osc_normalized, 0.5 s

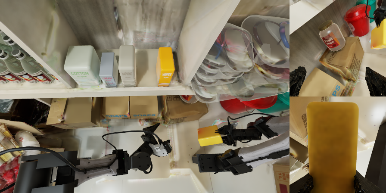R 134 -419 268, 7 70 -71, -81 -38 -45, 41. L 134 -88 422, 64 -72 -26, -74 -50 -45, 94. Camera 51 6 1038, 40 -2 -92, -3 -100 1

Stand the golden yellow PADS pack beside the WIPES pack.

[0.053, 0.233, 0.193, 0.279, 0.004, 0.066, 1.00, -0.121, -0.243, -0.270, 0.059, -0.092, -0.301, -1.00]
